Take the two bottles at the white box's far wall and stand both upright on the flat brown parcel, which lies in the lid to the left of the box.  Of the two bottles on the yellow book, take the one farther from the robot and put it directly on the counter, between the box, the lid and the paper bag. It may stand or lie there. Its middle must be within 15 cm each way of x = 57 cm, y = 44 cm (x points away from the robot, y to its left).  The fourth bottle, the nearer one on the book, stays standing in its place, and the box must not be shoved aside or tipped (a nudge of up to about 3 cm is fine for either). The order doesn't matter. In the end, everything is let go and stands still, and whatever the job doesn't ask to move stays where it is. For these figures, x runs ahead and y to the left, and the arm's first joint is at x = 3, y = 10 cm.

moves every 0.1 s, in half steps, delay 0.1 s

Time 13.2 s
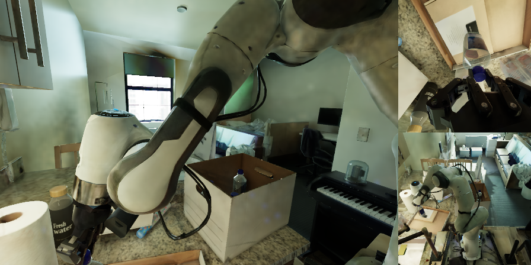C511 R435592334473596501491498400040e548464334

R489502508504502500517
R490476506504502502509
R493454505
R501418507
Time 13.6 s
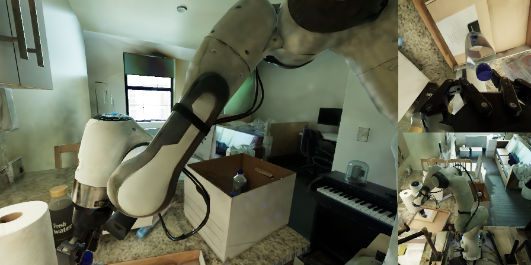C511 R433591335472596502490500401053e548463334

R513388509
R537360524499506497500
R560342536500512496500
R593352560500518496500
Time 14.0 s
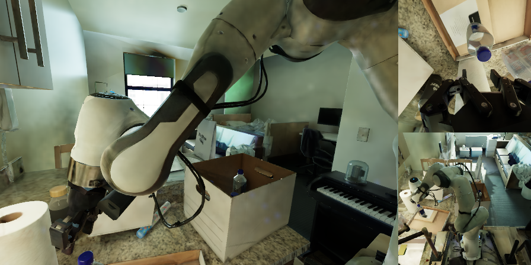C511 R431576338469595504486500401053e554458333

R621368574501522494500
R649400591499528493500
R665424604498532495500
R676452609500538496500
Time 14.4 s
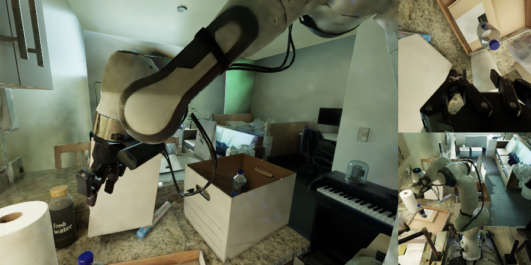C511 R446558356470595509469499405053e569448329

R681468612500544496500
R678482613501548498500
R674488613502554501500
R669492613501556503500
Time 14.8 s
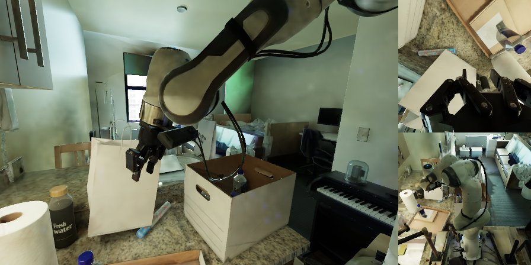C511 R467556376474595517447501415053e580442324

R667494612501560503500
R663494612503560504500
R660494612503562504500
R660496612505562503500
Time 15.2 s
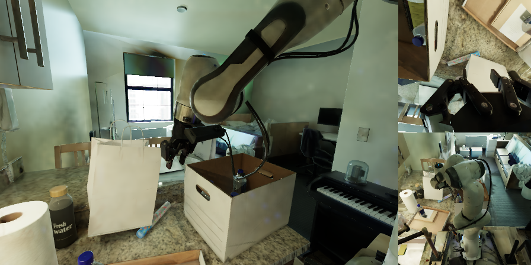C511 R486555394478595524426500433053e587440322

R658496613505560503500
R656496612506558501500
R653496613506558501500
R651496612506556501500
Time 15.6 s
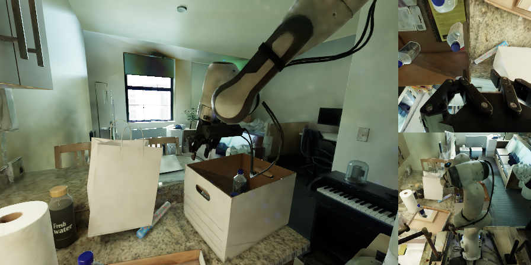C511 R509555417486593533407500462053e591440323

R650498611504554500500
R647500612504550500500
R642502617504546500500
R635510622502542501500
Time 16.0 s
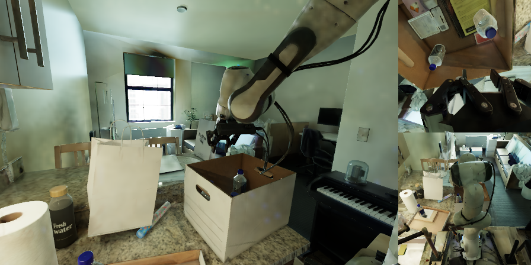C511 R529554433494592538401500485053e593440326

R629520625502538501500
R620540630500530500500
R613556630500524500500
R595580621500514500500
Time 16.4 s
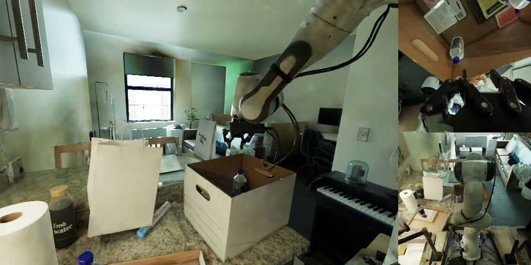C511 R549558452501592539400500503053e593442336

R580598611500506500500
R553608588
R533612571
R515600553
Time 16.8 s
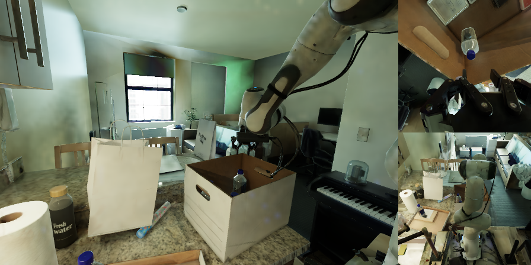C511 R560573466502592539400500506053e591449351

R506586541
R500562530
R500544522
R499522515
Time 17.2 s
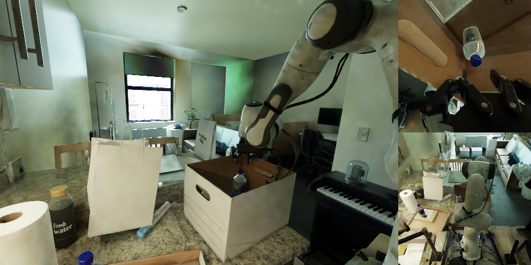C511 R560585470502592539400500505053e589455361

R500506509
R500496504
R502492501
R503494499
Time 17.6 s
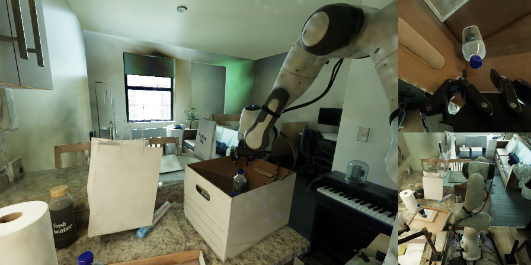C511 R560587472502592539400500505053e589457363

R504494497
R504496497
R502496496
R502496496
R502496496
R502496496
R502496496
R502496496
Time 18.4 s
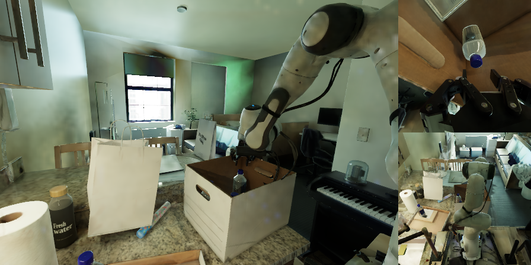C511 R560586472502592539400500505053e589457363

R502498496
R500500496
R501502494
R501502494
R503500495
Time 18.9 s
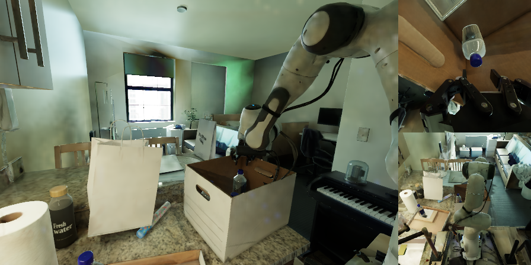C511 R560586472502592539400500505053e589457363

R502500496
hold
hold
hold
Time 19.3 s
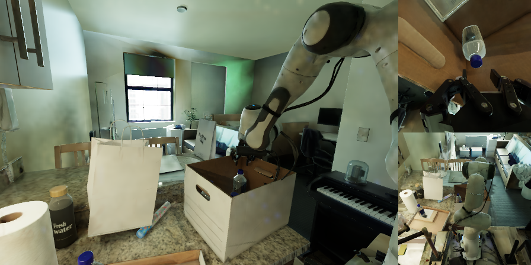C511 R560586471502592539400500505053e588457363

hold
R500520504
R499542506
R498560508
R494574512
R491568513
R489552517
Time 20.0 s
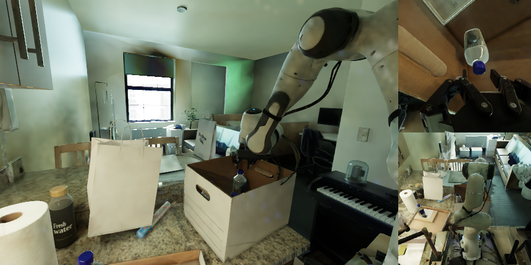C511 R561593470502592538400500505053e587459365

R489532521
R490518524
R490512524503500499495
R490512524502500501495
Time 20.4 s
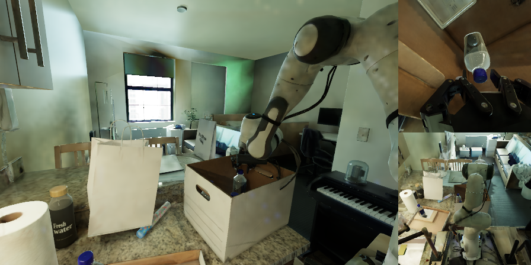C511 R561596470502592538400500505053e586462367

R492512520502500501490
R494512512500500500494
R496508507500500500460
R499504502500500500460
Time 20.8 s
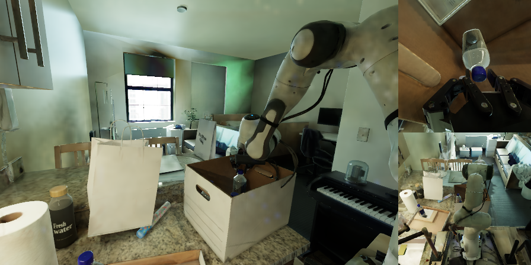C511 R560598473502592539400500505035e585463369

R500500500500500500460
R501496498500500500469
R502498496500500500470
R502498496500500500470
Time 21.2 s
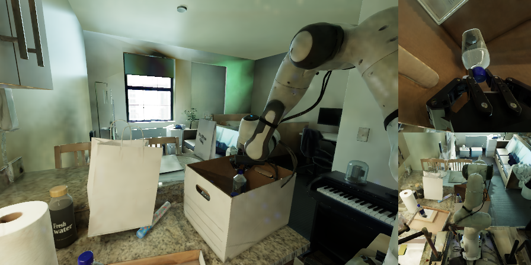C511 R560598473502592539400500505030e585464369

R502498496500500500470
R500498496
R500498496
R500498496
R500498496
R502498496
R502498496
R502498496
R502498496
R500498496
R502498496
R502498496
R502498496
R501498498
R501498498
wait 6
R499488488
R499476477
R497452458
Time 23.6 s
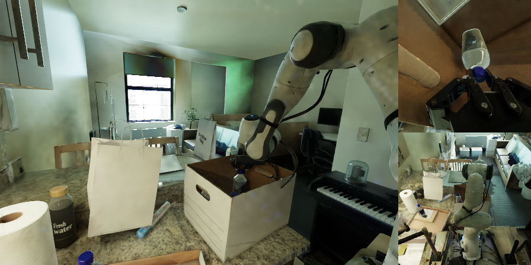C511 R560596471502592539400500505030e585461366

R495432441
R487398430
R483374424
R477346423
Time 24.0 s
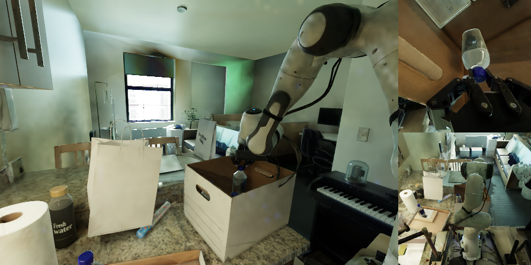C511 R557583464501591540400499505030e588453356

R470330424
R463324420496492498490
R460324421495480497490
R454334411495470497490
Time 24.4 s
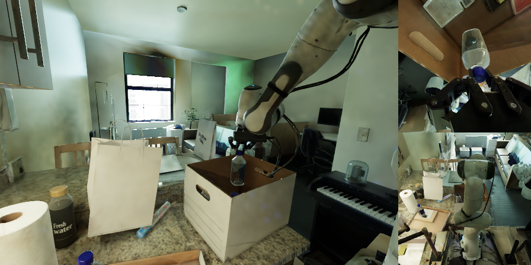C511 R551559457500591541400499503030e592444339

R448344405495462497490
R433362391495456497490
R419378382496450498490
R408400369496444498490
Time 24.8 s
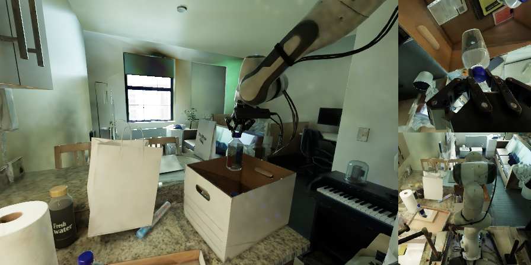C511 R542536444493591540401500483030e598439320

R400416363496442498490
R395436355496438498490
R391450353496436498490
R388468352496434498490
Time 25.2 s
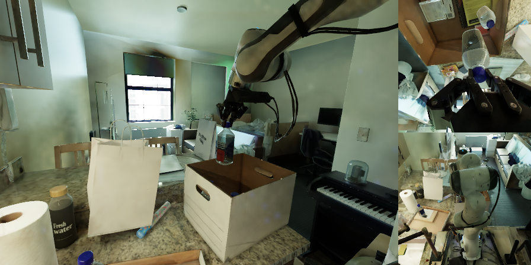C511 R523524421481591536412500452030e605438306

R387480353496432498490
R385490352496432498490
R384498354496430498490
R383506356496432498490
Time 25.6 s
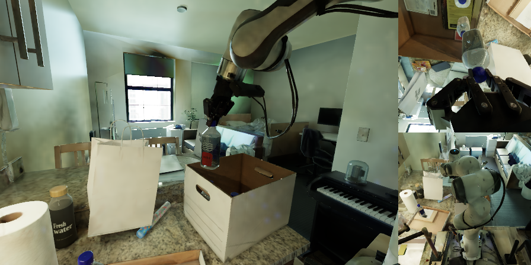C511 R505522398470592527433500425030e610439302

R382514358498432499490
R383528361498434499490
R381540364498436499490
R379560372498440499490
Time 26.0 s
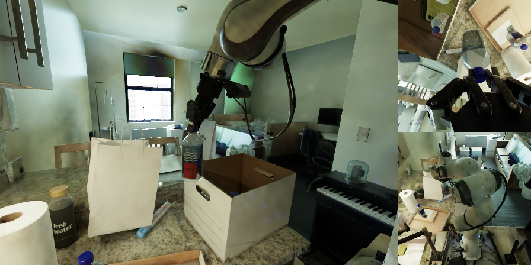C511 R489526375465592516461501408030e609438304

R376576379499442502490
R379598390499448502490
R382616398499452502490
R392636413499458502490
